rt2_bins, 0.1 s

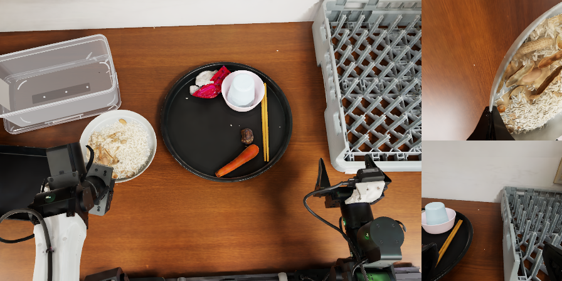R 243 -251 183, 100 1 -7, 2 -100 6, 94. L 244 273 109, 40 -6 -91, 88 -23 41, 2. Camera 28 47 893, 37 -2 -93, -5 -100 0

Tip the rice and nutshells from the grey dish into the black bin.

0 128 128 128 128 128 128 0 125 139 129 129 128 127 255
